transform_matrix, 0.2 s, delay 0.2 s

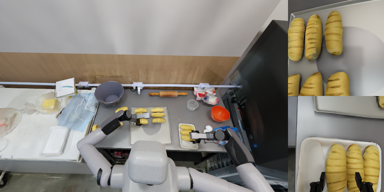R 294 -339 66, 27 42 -87, 96 -2 28, 56. L 433 71 36, 28 -41 -87, -96 -8 -27, 49. Camera -60 29 1018, 62 2 -78, 3 -100 0
right matrix: -0.104 0.959 0.265 0.294 0.908 -0.017 0.418 -0.339 0.406 0.284 -0.869 0.066; gripper: 0.056
left matrix: -0.043 -0.960 0.278 0.433 -0.909 -0.078 -0.409 0.071 0.414 -0.271 -0.869 0.036; gripper: 0.049

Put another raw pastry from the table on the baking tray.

right matrix: -0.108 0.961 0.254 0.291 0.906 -0.010 0.423 -0.327 0.409 0.276 -0.870 0.045; gripper: 0.057
left matrix: -0.046 -0.957 0.286 0.437 -0.911 -0.077 -0.406 0.072 0.411 -0.279 -0.868 0.033; gripper: 0.064
